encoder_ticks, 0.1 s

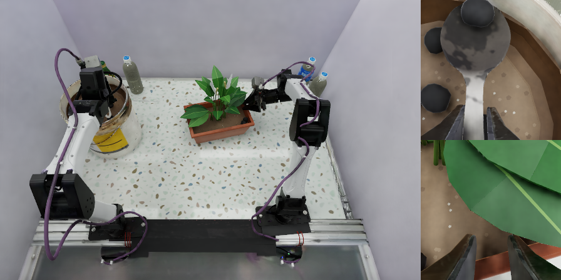R joints -7 123 98 -60 -70 -93, 444 -209 120, 14 93 -33, 98 -10 14, 20. L joints -4 81 74 -24 -18 -10, 420 327 253, 83 26 -49, 30 -95 -1, 12. Camera -204 10 951, 50 -6 -86, -8 -100 2
1964,3450,3159,1371,1250,988,20,2008,2967,2887,1780,1839,1935,12

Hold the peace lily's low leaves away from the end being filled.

1964,3450,3159,1371,1250,988,20,1994,2909,2874,1811,1813,1953,1
